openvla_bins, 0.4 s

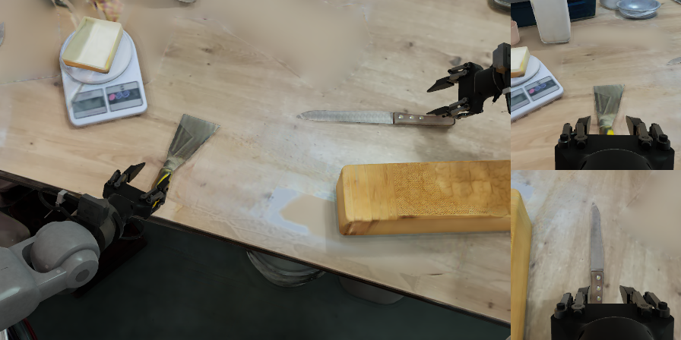R 340 -132 1231, -49 15 86, 7 -98 21, 46. L -186 4 1183, 33 -46 82, 91 39 -15, 55. Camera 1191, 0 -36 -93

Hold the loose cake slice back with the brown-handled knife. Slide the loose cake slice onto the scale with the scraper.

done
